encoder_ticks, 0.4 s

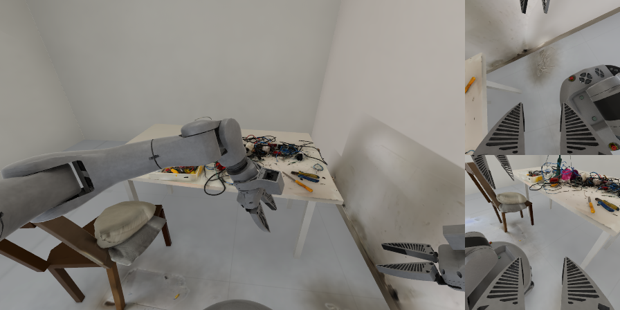R joints -121 -48 47 -102 26 -11 67, 211 -422 88, 52 56 -64, 73 -68 0, 79. L joints 5 35 73 -120 -1 50 -66, 307 -95 146, 9 -43 -90, -88 40 -28, 71. Base. Camera -118 24 617, 87 0 -49, 0 -100 0
671,1501,2580,883,2349,1923,2813,79,2101,2447,2883,686,2033,2620,1294,71,0,0,2048

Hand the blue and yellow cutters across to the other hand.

671,1501,2579,883,2348,1923,2814,79,2101,2447,2882,686,2033,2620,1293,70,19,-7,2060
